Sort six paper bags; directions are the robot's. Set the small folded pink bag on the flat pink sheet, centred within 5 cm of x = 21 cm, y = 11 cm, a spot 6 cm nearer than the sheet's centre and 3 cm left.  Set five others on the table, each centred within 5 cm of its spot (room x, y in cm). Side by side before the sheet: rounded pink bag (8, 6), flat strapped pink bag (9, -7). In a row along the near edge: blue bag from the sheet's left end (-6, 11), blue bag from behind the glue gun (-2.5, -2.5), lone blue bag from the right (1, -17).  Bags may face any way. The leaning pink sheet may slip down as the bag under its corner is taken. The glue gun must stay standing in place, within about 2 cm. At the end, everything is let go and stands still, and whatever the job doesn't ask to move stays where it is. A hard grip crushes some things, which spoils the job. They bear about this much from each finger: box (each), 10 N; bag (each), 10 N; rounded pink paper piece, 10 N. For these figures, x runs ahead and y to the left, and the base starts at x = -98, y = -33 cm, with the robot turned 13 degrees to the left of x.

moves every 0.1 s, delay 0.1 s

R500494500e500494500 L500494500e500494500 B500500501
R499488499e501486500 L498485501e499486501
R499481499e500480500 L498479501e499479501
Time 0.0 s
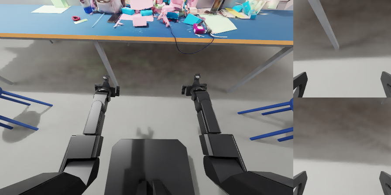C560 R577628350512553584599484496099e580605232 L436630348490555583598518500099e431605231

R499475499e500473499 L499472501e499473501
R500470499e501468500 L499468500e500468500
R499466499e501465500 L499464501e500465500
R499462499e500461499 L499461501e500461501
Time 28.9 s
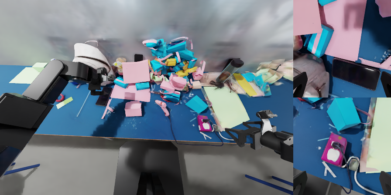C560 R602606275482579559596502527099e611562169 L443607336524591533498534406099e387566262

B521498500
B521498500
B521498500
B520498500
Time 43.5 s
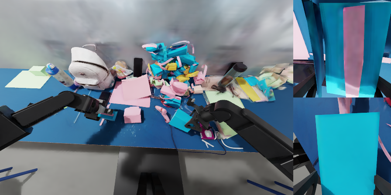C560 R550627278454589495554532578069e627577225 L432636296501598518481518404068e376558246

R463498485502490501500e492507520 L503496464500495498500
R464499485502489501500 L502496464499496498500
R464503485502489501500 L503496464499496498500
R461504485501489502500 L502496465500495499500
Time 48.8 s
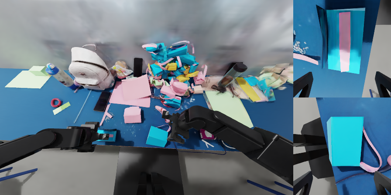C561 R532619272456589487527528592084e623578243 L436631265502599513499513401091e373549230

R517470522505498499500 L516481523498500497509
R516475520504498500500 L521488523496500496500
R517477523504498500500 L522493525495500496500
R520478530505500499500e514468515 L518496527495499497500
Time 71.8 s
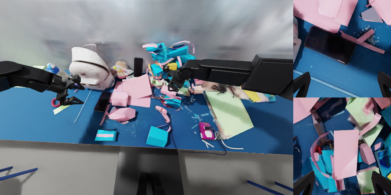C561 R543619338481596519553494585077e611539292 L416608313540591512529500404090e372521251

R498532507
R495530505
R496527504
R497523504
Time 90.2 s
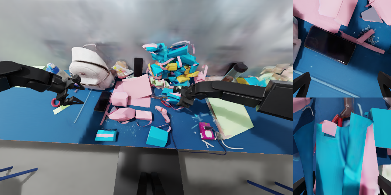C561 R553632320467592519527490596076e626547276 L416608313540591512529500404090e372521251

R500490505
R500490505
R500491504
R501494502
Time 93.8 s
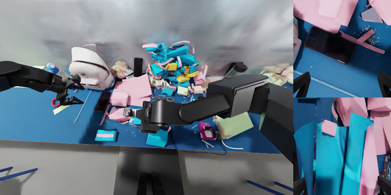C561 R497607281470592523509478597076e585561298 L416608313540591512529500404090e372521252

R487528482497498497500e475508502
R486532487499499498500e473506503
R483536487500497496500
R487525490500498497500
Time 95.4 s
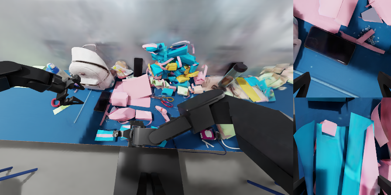C561 R483639269471594520503480598076e565576292 L416608313540591512529500404090e372521252

R500512498
R501512499
R500512497
R501512496
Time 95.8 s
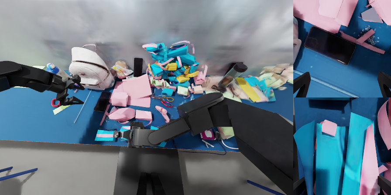C561 R483642270471594521503480598076e565579290 L416608313540591512529500404090e372521252

R501509496e502508491
R501507495e502508491
R502506495
R502505497
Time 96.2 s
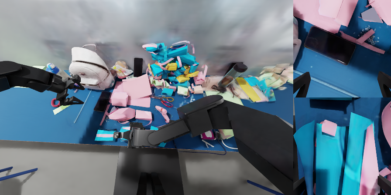C561 R483643269471593520503480598076e566580288 L416608313540591512529500404090e372521252

R502505498
R501504498
R501503497
R500501498
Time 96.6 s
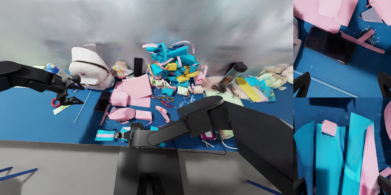C561 R483644269472594520503480598076e566580288 L416608313540591512529500404090e372521252

hold
hold
hold
hold
R500499499500500499516
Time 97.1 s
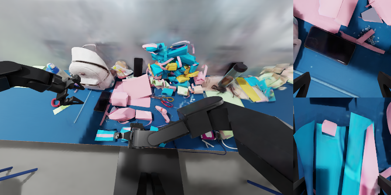C561 R483645268472594520504480598076e566581288 L416608313540591512529500404090e372521252

R500499500500500500516
R499498500500499500509
hold
hold
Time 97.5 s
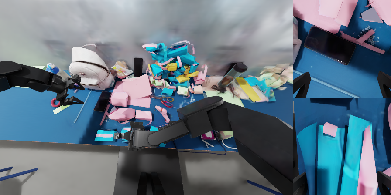C561 R483645268472594520503480598091e566581288 L416608313540591512529500404090e372521252

hold
R503490499
R505482497
R503468493
R505459496
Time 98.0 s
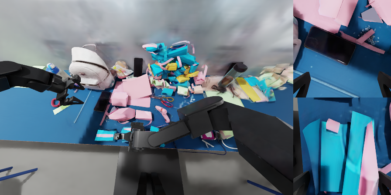C561 R485641266475595519503481598091e566580289 L416608313540591512529500404090e372521252

R505449497501499503500
R505444496501499503500
R502445494500498504500
R502448495500498504500
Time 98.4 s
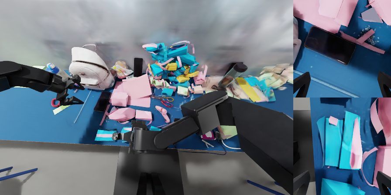C561 R489622265476595519504481598091e567573293 L416608313540591512529500404090e372521252

R502458496501498503500e492475519
R500465496501498503500e488472520
R500480496501496501500
R499490493499496502500
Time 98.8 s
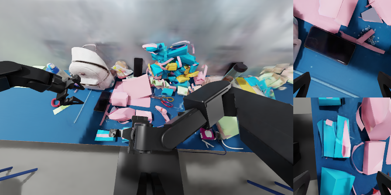C561 R489611266473594522506479598091e566568297 L416608313540591512529500404090e372521252

R501497494
R501496495
R501496495
R501497495
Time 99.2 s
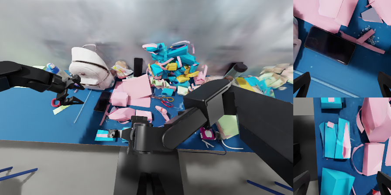C561 R489611265472594520505480598091e566567298 L416608313540591512529500404090e372521252

R501498496
R500498498
R500498499
hold
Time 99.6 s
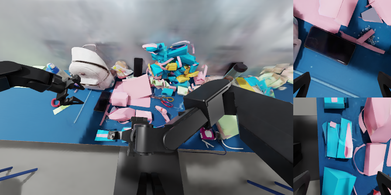C561 R489611264472594520504481598091e566567298 L416608313540591512529500404090e372521252

hold
hold
hold
hold
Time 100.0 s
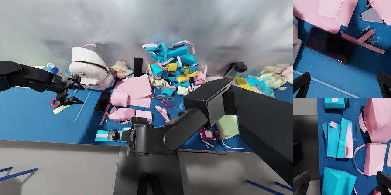C561 R489611264472594520504481598091e566567298 L416608313540591512529500404090e372521252

hold
hold
hold
hold
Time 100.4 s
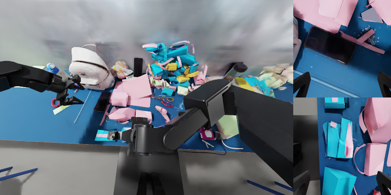C561 R489611264472594520504481598091e566567298 L416608313540591512529500404090e372521252

hold
hold
hold
hold
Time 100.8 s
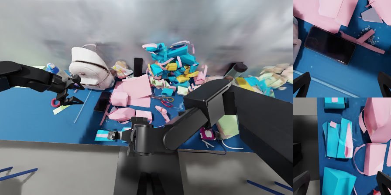C561 R489611264472594520504481598091e566567298 L416608313540591512529500404090e372521252

hold
hold
hold
hold
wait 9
done
